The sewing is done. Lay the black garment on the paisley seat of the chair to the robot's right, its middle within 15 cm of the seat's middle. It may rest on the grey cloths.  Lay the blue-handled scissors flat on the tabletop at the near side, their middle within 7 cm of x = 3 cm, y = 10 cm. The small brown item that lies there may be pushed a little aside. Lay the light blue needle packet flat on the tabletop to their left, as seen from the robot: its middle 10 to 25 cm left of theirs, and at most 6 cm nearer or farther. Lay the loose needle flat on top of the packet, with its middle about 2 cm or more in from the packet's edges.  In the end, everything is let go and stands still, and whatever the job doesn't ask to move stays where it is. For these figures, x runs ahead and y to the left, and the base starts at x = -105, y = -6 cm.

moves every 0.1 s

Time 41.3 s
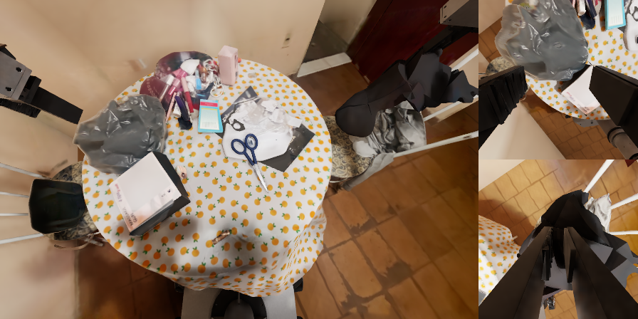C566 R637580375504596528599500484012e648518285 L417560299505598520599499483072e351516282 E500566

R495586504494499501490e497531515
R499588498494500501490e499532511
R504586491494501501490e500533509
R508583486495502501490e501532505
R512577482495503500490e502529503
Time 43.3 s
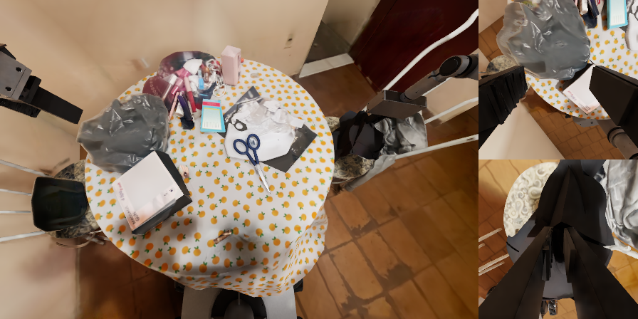C566 R643650364502599515598501479012e649544289 L417560299505598520599499483072e351516282 E500566

R503502498
R504502498
R504502498
R503502497
R503502497499501499533
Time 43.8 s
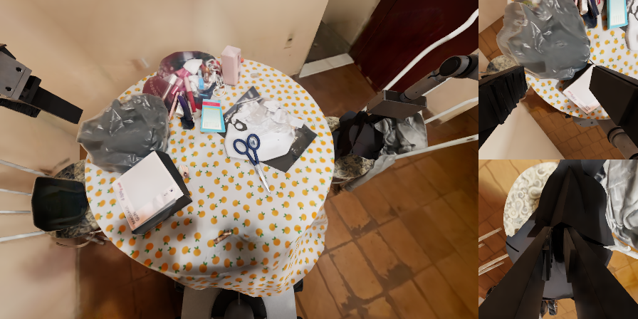C566 R643650364502599515598501479021e649544289 L417560299505598520599499483072e351516282 E500566

R504502498499501499533
R503502498500500500514
R502501498
R502501498
R502502499
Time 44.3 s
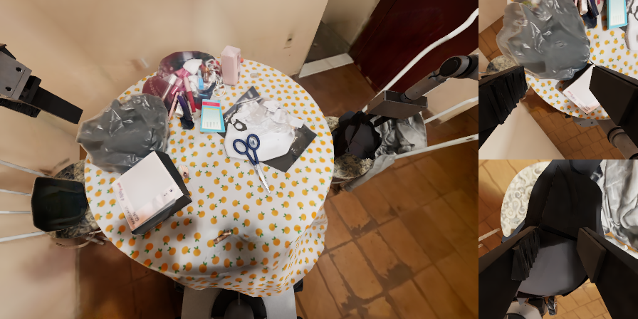C566 R644650364503599515598500479045e649544289 L417560299505598520599499483072e351516282 E500566

R502502499
R501501498
R501501498
R502502499
R501501499
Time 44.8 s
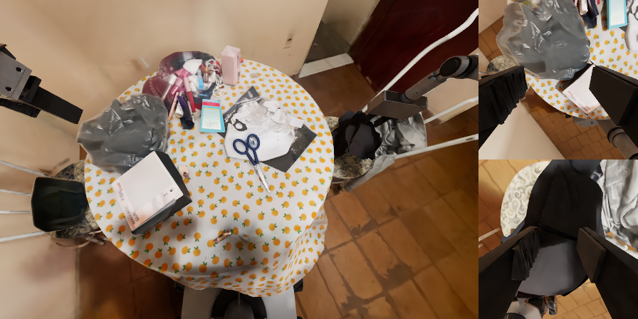C566 R644650364503599515598500479045e649544289 L417560299505598520599499483072e351516282 E500566

R501501498
R502502499
R501501499
R501501498
R502502498
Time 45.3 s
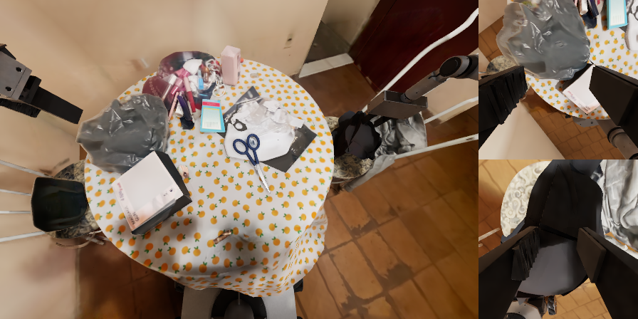C566 R644650364503599515598500479045e649544289 L417560299505598520599499483072e351516282 E500566

R501502499
R501501499
R501501498
R501502498
R501501499
R494497499e500499500
R474485499499499503500e501493500
